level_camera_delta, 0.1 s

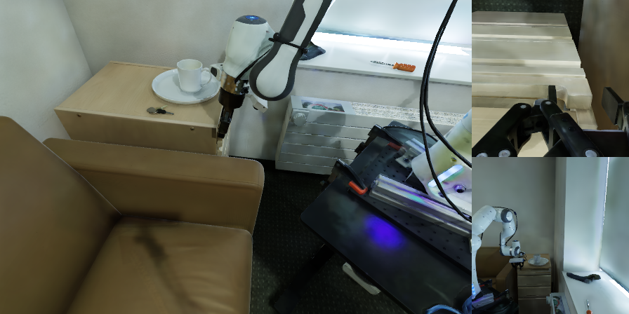R -13 498 596, -17 99 2, -11 0 -99, 52. Camera 519, 4 72 69, 100 -6 0

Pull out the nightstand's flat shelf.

R500500500500500500459
